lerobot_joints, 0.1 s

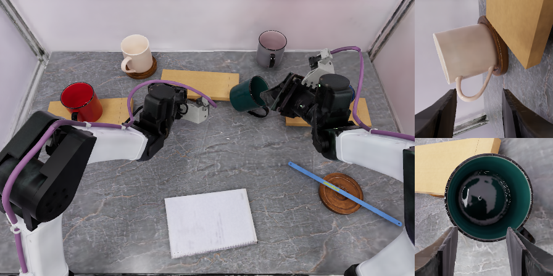R joints 8 101 49 33 -15 30, 465 -169 121, 86 40 -32, 17 -82 -55, 40. L joints -28 120 63 33 -21 81, 513 130 91, 93 -9 -37, -36 4 -93, 34. Camera 1 -5 718, 49 0 -87, 0 -100 -1
{"right_j1.pos": 8.4, "right_j2.pos": 101.0, "right_j3.pos": 49.3, "right_j4.pos": 32.9, "right_j5.pos": -15.3, "right_j6.pos": 30.0, "right_grip.pos": 47, "left_j1.pos": -28.3, "left_j2.pos": 119.9, "left_j3.pos": 62.5, "left_j4.pos": 33.3, "left_j5.pos": -20.6, "left_j6.pos": 81.5, "left_grip.pos": 40}

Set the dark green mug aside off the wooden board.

{"right_j1.pos": 8.9, "right_j2.pos": 100.7, "right_j3.pos": 49.9, "right_j4.pos": 37.3, "right_j5.pos": -16.3, "right_j6.pos": 30.2, "right_grip.pos": 48, "left_j1.pos": -28.0, "left_j2.pos": 120.1, "left_j3.pos": 62.1, "left_j4.pos": 33.8, "left_j5.pos": -21.1, "left_j6.pos": 81.6, "left_grip.pos": 41}
